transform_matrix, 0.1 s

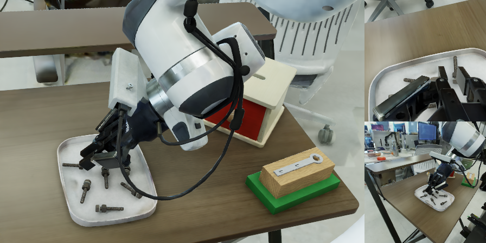R 570 166 44, 7 67 -74, 99 -10 -1, 22. Camera -97 213 690, 74 -22 -63, -17 -98 15
matrix: 0.081 0.994 0.066 0.570 0.735 -0.105 0.670 0.166 0.673 -0.006 -0.740 0.044; gripper: 0.022

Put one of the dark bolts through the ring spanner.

matrix: 0.103 0.990 0.092 0.585 0.702 -0.138 0.699 0.167 0.705 -0.007 -0.709 0.037
